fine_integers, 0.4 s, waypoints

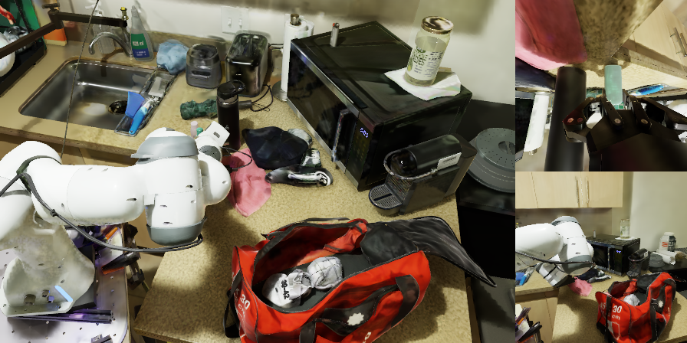R 428 429 69, 5 81 -58, -100 8 3, 40. Camera 319 -641 1059, 19 65 -73, 96 -28 0
42765,42852,6855,-15684,17268,8350,3984

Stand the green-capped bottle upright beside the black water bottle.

43306,43231,6518,-15500,16840,8234,25
